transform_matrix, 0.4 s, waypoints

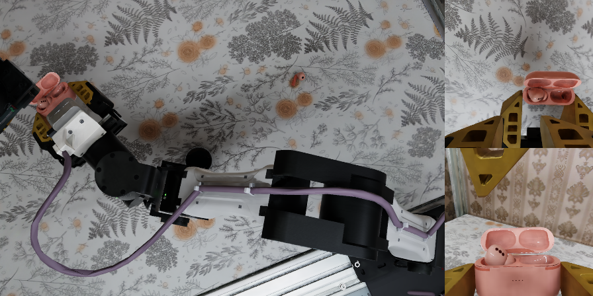R 397 150 157, 92 39 0, 39 -92 10, 60. L 390 189 220, 22 -2 -98, 44 -89 11, 27. Camera 133 -6 762, 18 -8 -98, -36 -93 1
right matrix: -0.037 0.388 0.921 0.397 0.089 -0.917 0.389 0.150 0.995 0.096 0.000 0.157; gripper: 0.060
left matrix: 0.873 0.438 0.216 0.390 0.452 -0.892 -0.018 0.189 0.184 0.113 -0.976 0.220; gripper: 0.027

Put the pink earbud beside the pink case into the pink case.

right matrix: 0.343 0.360 0.867 0.391 0.186 -0.931 0.313 0.097 0.921 0.054 -0.386 0.092; gripper: 0.054
left matrix: 0.787 0.608 0.101 0.354 0.604 -0.729 -0.321 0.171 -0.122 0.314 -0.941 0.225; gripper: 0.026
